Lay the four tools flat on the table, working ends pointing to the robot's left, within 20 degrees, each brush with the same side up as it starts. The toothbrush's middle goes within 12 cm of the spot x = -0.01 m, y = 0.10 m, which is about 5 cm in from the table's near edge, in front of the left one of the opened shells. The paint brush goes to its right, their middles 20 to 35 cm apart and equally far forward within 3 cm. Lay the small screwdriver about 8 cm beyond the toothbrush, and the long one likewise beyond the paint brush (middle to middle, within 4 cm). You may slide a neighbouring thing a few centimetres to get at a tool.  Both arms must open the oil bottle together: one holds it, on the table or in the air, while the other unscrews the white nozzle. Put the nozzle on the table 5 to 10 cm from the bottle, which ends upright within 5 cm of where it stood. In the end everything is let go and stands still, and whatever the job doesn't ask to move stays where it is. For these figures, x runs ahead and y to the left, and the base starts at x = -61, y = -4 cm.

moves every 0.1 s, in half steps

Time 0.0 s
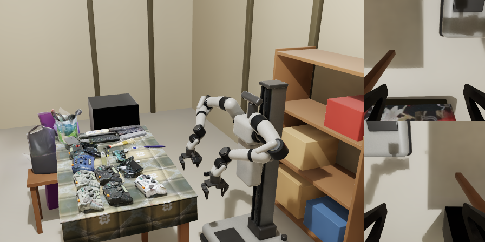C520 R516768742502600501406502466089e546679812 L546768659499600501594500533089e615679624

R509492499 L507492505
R516484502 L514482509
R534462500 L527464520
R545448504501500503500 L540450525
R553442500499498504500e536430500 L545442529e526430522
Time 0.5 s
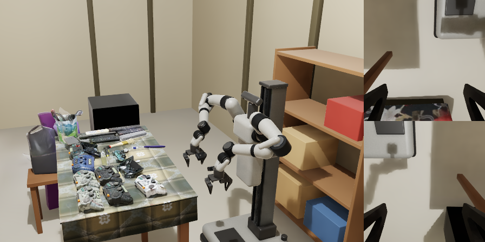C520 R523762741502600501406502466089e548676813 L551762663500600502595499533089e618675624

R546440502e543414492 L540440523496498500500e526416535
R519446501499500508500 L517446513493498506500
R503460499499500508500 L500460504493500508500
R506484500 L505484504
R504496500 L503494503
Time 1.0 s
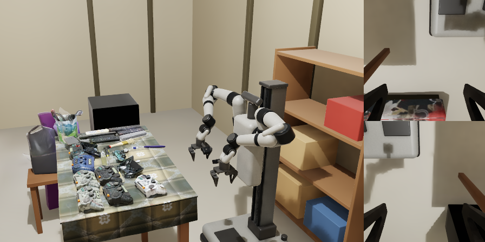C520 R531752742501600500406501466089e555663812 L559752667500600500594500534089e622662630

L496498500
L497498501
hold
R499486502e504484501 L498484499e502484501
R499472502e502470501 L498470499e502472501
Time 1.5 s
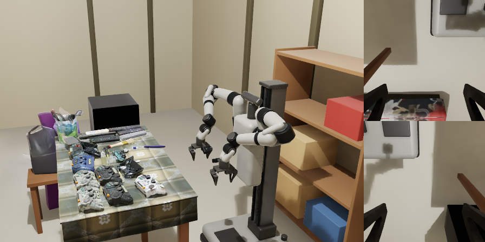C520 R531750741500600500406500465089e556661812 L558750668499600499594501534089e623661630

R497464503e497462501 L499464497e499464497
R499466504e489460500 L502466501e493460491
R500462504e485454501 L504462501e491454490
R499458504e487452500 L502458501e493452491
R499460504e485454501 L501460498e491454490
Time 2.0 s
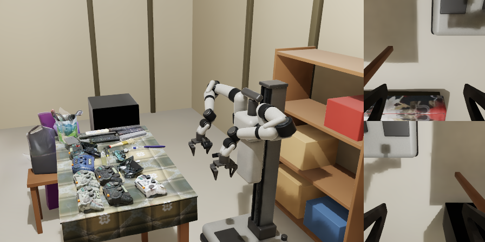C520 R531742741500600499406500465089e557654812 L558742668499600499594501534089e623654631

R500458504e483450500 L501458498e489450490
R499458502e485450499 L503458499e491450490
R497460503e483452500 L500460500e489452490
R500460506e483450500 L503458499e488450487
R498458506e485450501 L503458499e491452490
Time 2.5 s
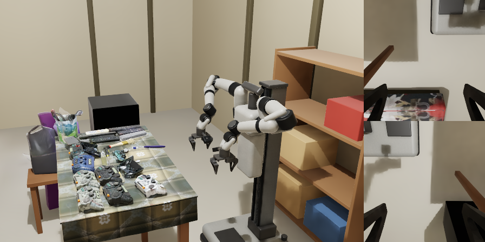C520 R531734741500600500406500465089e557645812 L558734668499600500594501534089e623645631

R497456503e487452500 L503458499e493452491
R497458501e485454499 L499458497e491454490
R499458504e485452501 L501458498e489452490
R499456504e487452500 L502458501e491452490
R497458503e485454501 L501458498e491454490
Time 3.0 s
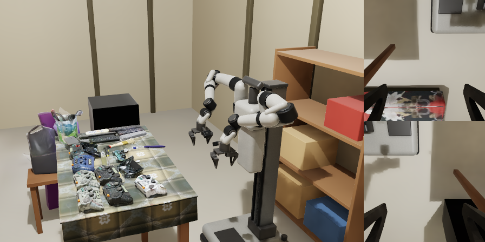C520 R531725741500600500406500465089e557636812 L558725668499600499594501534089e624636631

R499458504e483450500 L503458499e489450490
R501458503e485450499 L503458499e491450490
R497456503e483452500 L501458498e489452490
R499458504e483450500 L502458501e488450487
R500458504e483450500 L500458500e489450490
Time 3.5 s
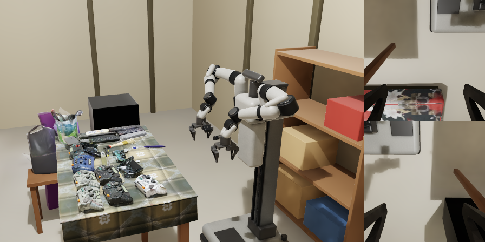C520 R531716741501600500406501465089e557627812 L558716668499600500594501534089e623627631

R497456503e487452500 L501456498e493452491
R495458502e485454499 L499458497e491454490
R499456502e485450501 L502458501e489452490
R499456504e487452500 L502456501e491452490
R497458503e485454501 L500460500e491454490
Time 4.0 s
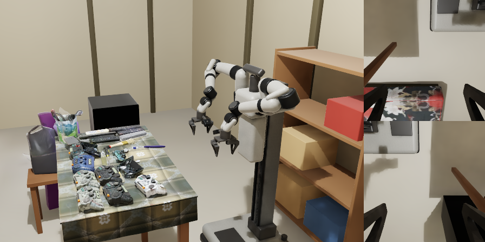C520 R531707741500600500406500465089e557619812 L558707668499600499594501534089e624619631

R499458504e483450500 L502458501e489450490
R499456504e485450499 L501456498e491450490
R497458503e483452500 L499458497e489452490
R499458504e481450499 L502458501e488450487
R499456502e485450501 L502458501e489452490
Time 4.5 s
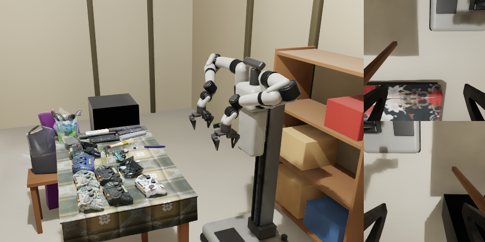C520 R532700741501600500406501465089e557611812 L558699668499600500594501534089e623610631

R497456503e487452500 L501456498e493452491
R495458502e485454499 L499458497e491454490
R499456504e485452501 L502458501e489452490
R499456504e487452500 L500456500e490452492
R499458504e485452499 L500460500e491452490
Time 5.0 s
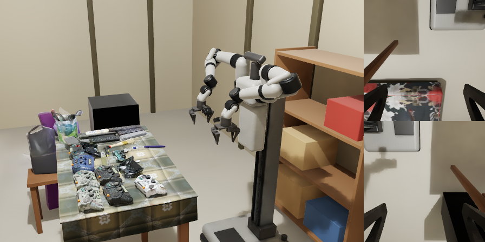C520 R531690742500600500406500465089e557602812 L558690668499600499594501534089e624601631

R499458502e483450500 L502458501e489450490
R497468501e485462499 L502466501e491462490
R497484503e483478500 L501484498e489478490
R499492504e485486501 L504494501e489486490
R497496503e489492500 Le492492493
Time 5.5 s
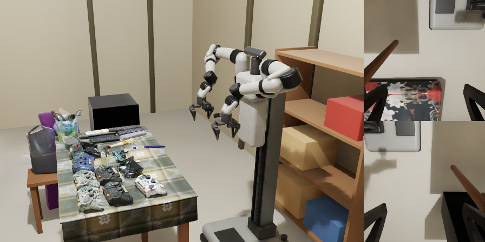C520 R531685742501600500406501465089e557596812 L558685668499600500594501534089e623596631

Re489496500 Le492496493
Re489496500 Le494496493
Re489496500
Re489496500
Re489496500
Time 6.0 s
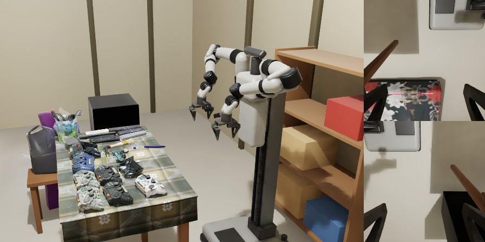C520 R531685742501600500406501465089e556596812 L558685668499600500594501534089e623596631

Re489494500
Re490494498
Re490494498
B505500500
B510500500
B515500500
B518500500
B519500500
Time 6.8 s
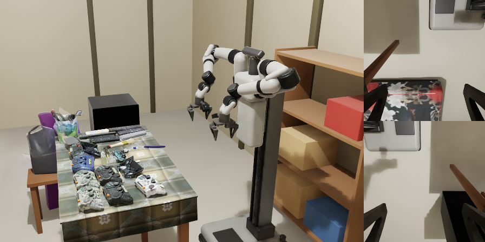C520 R528686741501600500406501466089e554596811 L556685667499600500594501534089e621596630

B519500500
B519500500
B519500500
B519500500
B519500500
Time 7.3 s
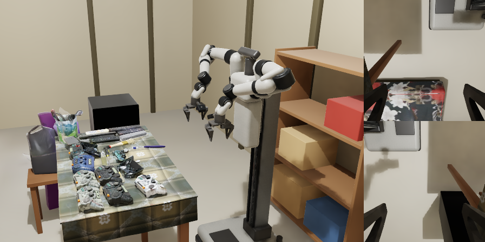C520 R522686739501600500406501465089e547596809 L549685664499600500594501534089e614596628

B519500500
B519500500
B519499500
B519499500
B519499500
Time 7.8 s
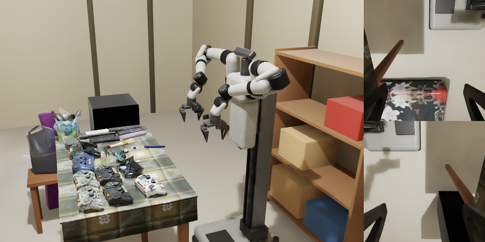C520 R517685737501600500406501465089e542596807 L544685662499600500594501534089e609596626

B519499500
B519499500
B519499500
B519499500
B519499500
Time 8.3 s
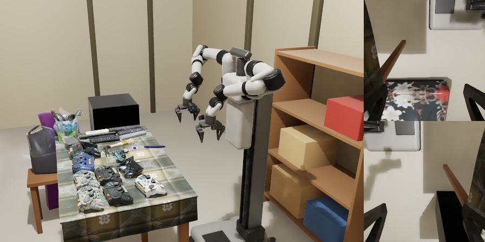C520 R510685734501600500406501465089e535596804 L537685660499600500594501534089e602596623

B519499500
B519499500
B519499500
B519499500
B519499500
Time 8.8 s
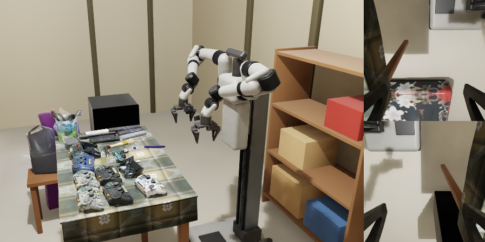C520 R504685732501600500406501465089e529596802 L531685658499600500594501534089e596596621

B519499500
B519499500
B519499500
B519499500
B519499500
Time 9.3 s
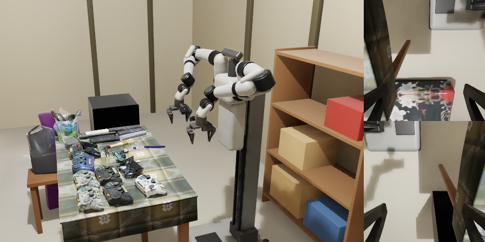C520 R499685730501600500406501465089e524596800 L526685656499600500594501534089e591596619

B519499500
B519499500
B519498500
B519498500
B519498500
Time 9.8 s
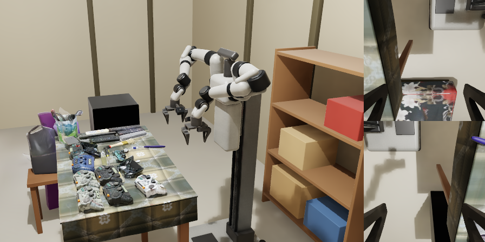C520 R492685728501600500406501465089e517596798 L519685654499600500594501534089e584596617

B519499500
B519499500
B519499500
B519499500
B519499500
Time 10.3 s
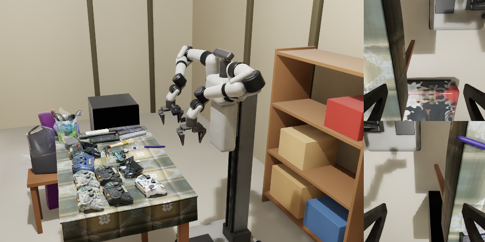C520 R486685726501600500406501465089e511596796 L513685651499600500594501534089e578596615

B519499500
B519499500
B519499500
B519499500
B519499500
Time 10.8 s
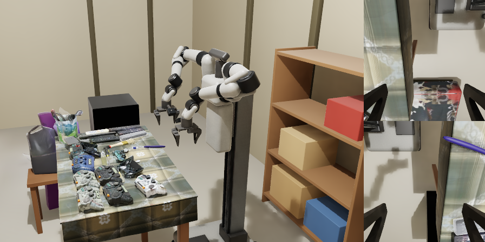C520 R480685723501600500406501465089e505596793 L507685649499600500594501534089e572596612

B519499500
B519499500
B519499500
B519498500
B519498500
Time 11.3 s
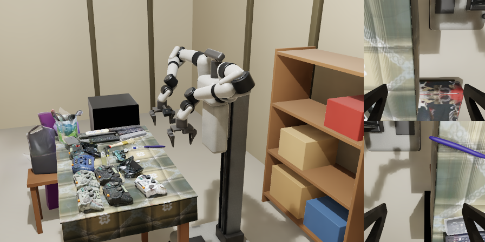C520 R474685721501600500406501466089e499596791 L501685647499600500594501534089e566596610

B519498500
B519499500
B519499500
B519499500
B518499500
